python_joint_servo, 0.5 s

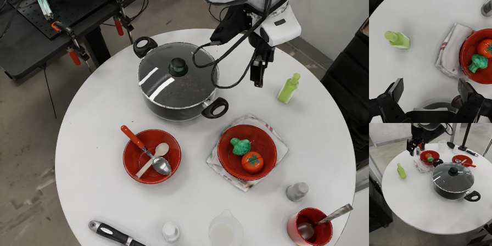R joints -4 48 15 -94 -22 153 7, 727 134 191, 23 6 -97, 29 -96 1, 88. Camera 878 -336 774, -32 34 -89, 74 68 -1
arm.servo_j([-0.072, 0.845, 0.267, -1.638, -0.378, 2.678, 0.117])
arm.gripper.move(0.088)

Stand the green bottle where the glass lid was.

arm.servo_j([-0.082, 0.847, 0.284, -1.630, -0.373, 2.674, 0.098])
arm.gripper.move(0.087)
